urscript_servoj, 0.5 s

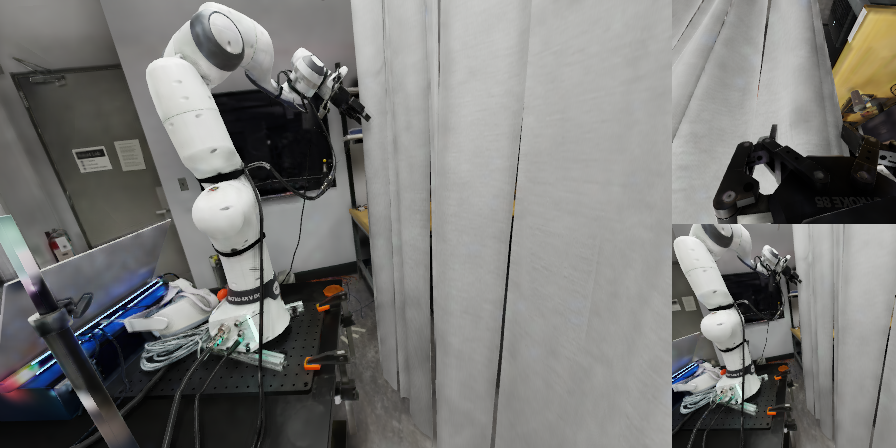R joints 13 -10 49 -105 -30 125 60, 352 540 568, 67 19 -72, -28 96 -1, 87. Camera 295 -533 468, -11 95 -28, 99 7 -13
servoj([0.2340, -0.1714, 0.8618, -1.8260, -0.5296, 2.1899, 1.0550])
rq_move(2)

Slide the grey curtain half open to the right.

servoj([0.3178, -0.4455, 0.5773, -2.1112, -0.3091, 2.3538, 0.8194])
rq_move(3)
